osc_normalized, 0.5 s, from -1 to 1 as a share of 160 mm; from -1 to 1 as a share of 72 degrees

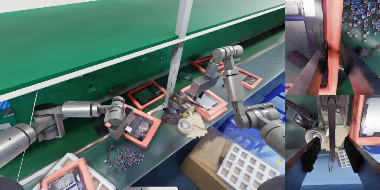R 628 -342 229, 3 2 -100, 51 -86 0, 40. L 468 107 75, 0 0 -100, -87 50 0, 18. Base. Camera 61 0 842, 69 0 -72, 0 -100 1

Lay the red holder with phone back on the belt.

[0.000, 0.000, 0.000, 0.000, 0.000, 0.000, 0.16, 0.201, 0.290, -0.012, 0.001, 0.000, 0.357, 1.00, 0.000, 0.000, 0.000]
